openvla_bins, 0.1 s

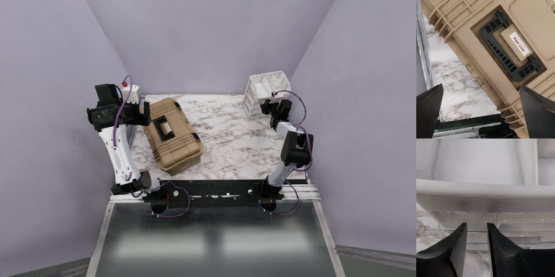R 364 -221 1026, -24 -72 65, 97 -20 13, 22. L -310 -94 719, 10 -26 96, 99 14 -6, 86. Camera 953, 1 -49 -87

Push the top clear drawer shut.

127 139 130 120 127 126 66 128 128 128 128 128 128 255
